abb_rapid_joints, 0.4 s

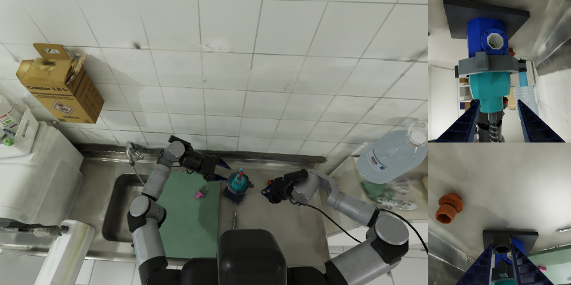R joints -83 -88 78 -118 -100 51 77, 376 -185 94, 18 29 -94, -87 48 -1, 26. L joints -74 39 -45 -49 126 82 -1, 452 -8 149, -18 -82 -54, 97 -25 7, 51. Camera 58 50 1170, 48 0 -88, -2 -100 -1
T_ROB_R: MoveAbsJ [-83.0,-87.8,77.6,-117.8,-99.6,50.9,77.0], vmax, fine, tool0;
T_ROB_R: g_MoveTo 25.5;
T_ROB_L: MoveAbsJ [-74.2,39.0,-45.2,-48.7,126.3,82.2,-1.2], vmax, fine, tool0;
T_ROB_L: g_MoveTo 51.3;

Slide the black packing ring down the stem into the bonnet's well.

T_ROB_R: MoveAbsJ [-86.3,-87.1,75.7,-116.8,-102.2,54.7,78.3], vmax, fine, tool0;
T_ROB_R: g_MoveTo 0.0;
T_ROB_L: MoveAbsJ [-74.7,41.1,-45.2,-50.1,126.4,86.1,1.4], vmax, fine, tool0;
T_ROB_L: g_MoveTo 59.4;
